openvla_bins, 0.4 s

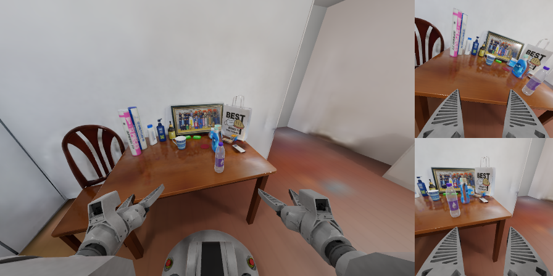R 286 228 491, 1 -8 100, 100 0 -1, 119. L -249 226 485, -3 -9 100, 95 -33 -1, 119. Base. Camera 592, 1 -89 -46

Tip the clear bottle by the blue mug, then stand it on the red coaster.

128 128 128 128 128 128 252 128 128 128 128 128 128 253 144 130 128
